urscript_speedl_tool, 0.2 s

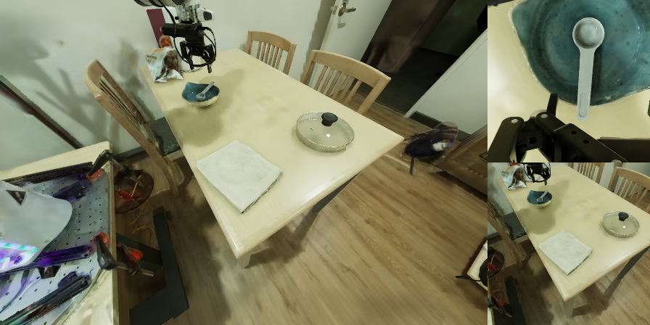R -195 290 768, 1 100 2, -93 0 36, 88. Camera 405, 0 78 62, 100 0 0

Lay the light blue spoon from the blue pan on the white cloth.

speedl(in_tool([-0.004, 0.001, 0.002, 0.00, 0.00, 0.00]), a=5)
rq_move(0)
